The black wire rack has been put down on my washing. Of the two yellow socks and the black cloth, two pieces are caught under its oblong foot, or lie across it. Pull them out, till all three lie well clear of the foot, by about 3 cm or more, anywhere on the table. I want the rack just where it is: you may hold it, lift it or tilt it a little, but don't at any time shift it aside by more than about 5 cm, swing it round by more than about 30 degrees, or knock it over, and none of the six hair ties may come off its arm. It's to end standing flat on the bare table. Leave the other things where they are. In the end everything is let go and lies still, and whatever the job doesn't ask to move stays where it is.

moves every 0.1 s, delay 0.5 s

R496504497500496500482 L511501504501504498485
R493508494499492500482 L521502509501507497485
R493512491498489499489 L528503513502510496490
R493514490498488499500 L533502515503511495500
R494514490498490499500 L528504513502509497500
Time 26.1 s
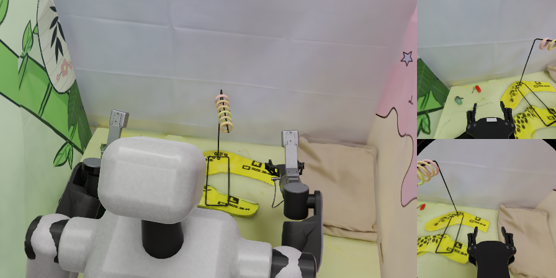C550 R554771454503555584600497498067e551768325 L444774469524557579596500470068e403766348

R494514490498490499500 L529503512501510496500e491495522
R491514490498488499500 L532502514502511495500e491494524
R493514490498489498500 L529503515503510497500
R493514490498489498500 L531504514502511496500
R490515489497488499500e524485494 L532503514502511496500
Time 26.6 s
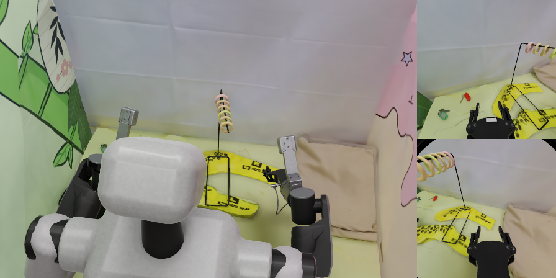C550 R549775450487556582598497517053e559764320 L459775475542551575589494455056e401765355

R491514490497489499500e523486496 L529503514502510496500
R492514490498488499500 L530502514502510496500
R491515489498487499500 L532503515502511496500
R492515489498489499500 L531502515502510496500
R491514490498489499500 L531503515502510496500
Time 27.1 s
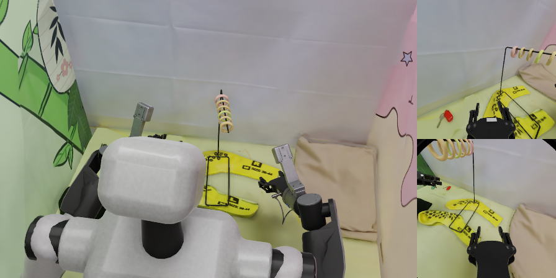C550 R544781446473558576593497536053e568759317 L474776481558545568579490439056e400763365

R490515489498487499500 L533502515502511495500
R492513491498489499500 L529502513502509496500
R491514490498487499500 L524502512502508497500
R489514490498485499500 L522502509501507497500
R495511493498490499500 L514501508501504498500
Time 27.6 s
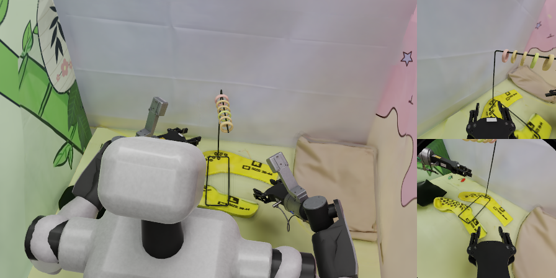C550 R539787441458561567583497555053e577753317 L489778488574537557565487425056e404761378

R495508495499492499500 L507499503
R494509494499492499500 L502500501
R494508495499493499500
R496506496500494500500
R497505497500495500500
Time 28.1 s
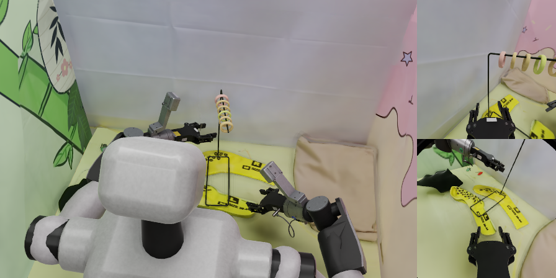C550 R534793436444563554569499572053e583749320 L501778493583531547553485417056e410758387

R498506497499495499500
R497505497499495499500
R497504497500495500500
R497504498500496500500
R500503499
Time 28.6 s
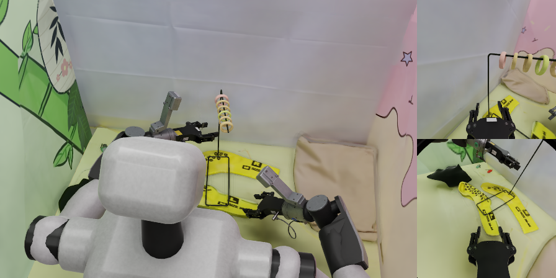C550 R530797433438564546559499581053e585748323 L501779493583531547553485416056e411757389

hold
hold
hold
R495507503500498500500 L509503504
R491512506500496500500 L516506508
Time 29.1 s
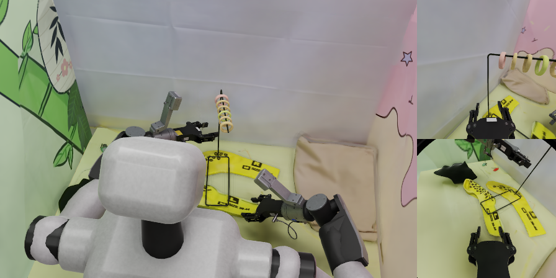C550 R529798432436564542554500584053e585748325 L501778493583531547553485416056e411757389

R491509505 L514505506
R493508505500498500500 L510504506
R492510504 L510504507
R492510504500498501500 L510504506
R493508503 L508503505
R496505503500499500500 L505502503
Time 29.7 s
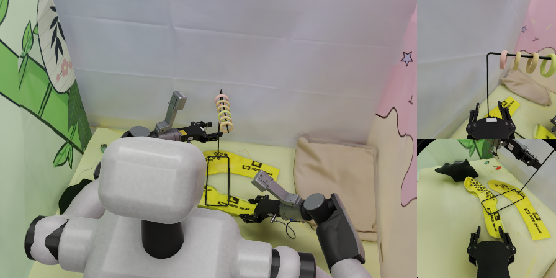C550 R527802433434565539551500586053e584750328 L506780495583531547552485416056e415757391

R497504501 L502501502
R499505501
R499508500
R498508501
R498506501
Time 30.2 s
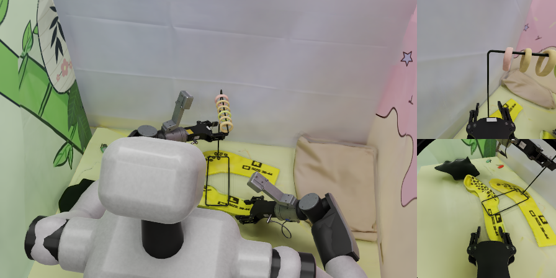C550 R524806434433565537549500587053e582751331 L510782497583531547552485416056e418756393

R498502501
hold
hold
hold
R499500500500499500460 L500500500500500500460
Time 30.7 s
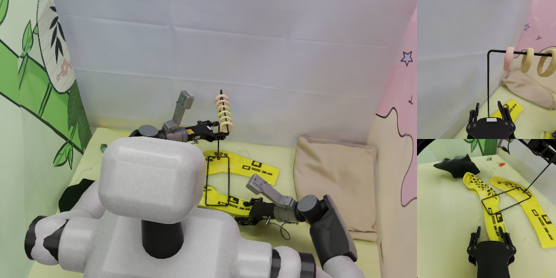C550 R524809434433565537548500588053e582752331 L510782498583531547553485416056e419755394

R500500500500499500460 L500500500500500500460
R500500500500500500460 L500500500500500500460
R500500500500500500479 L500500500500500500476
R500500500500500500491 L500500500500500500490
R500500499500500500492
R500500499500500500492
